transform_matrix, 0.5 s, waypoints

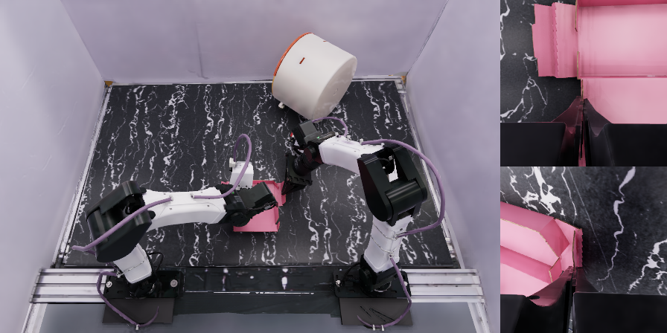R 282 -87 28, 7 43 -90, 1 -90 -43, 2. L 212 61 57, 66 7 -75, -1 -99 -10, 2. Camera -194 11 966, 51 1 -86, 0 -100 -1
right matrix: 0.998 0.012 0.067 0.282 -0.018 -0.901 0.433 -0.087 0.065 -0.434 -0.899 0.028; gripper: 0.002
left matrix: 0.750 -0.010 0.662 0.212 -0.075 -0.995 0.071 0.061 0.657 -0.103 -0.746 0.057; gripper: 0.002

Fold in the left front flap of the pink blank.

right matrix: 0.998 0.009 0.065 0.281 -0.012 -0.951 0.310 -0.087 0.065 -0.310 -0.948 0.026; gripper: 0.000
left matrix: 0.750 -0.010 0.661 0.212 -0.077 -0.994 0.072 0.062 0.657 -0.105 -0.747 0.056; gripper: 0.000
